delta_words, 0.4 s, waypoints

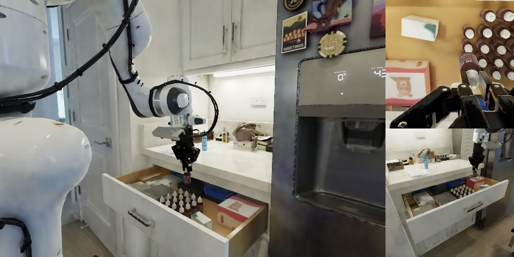R -21 246 766, 9 99 9, -73 1 68, 19. Camera 278, 0 12 99, 100 0 0

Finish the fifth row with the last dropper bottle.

R left 50 down 99 near 28 tipaway 2 cw 1 tipright 1 close 18
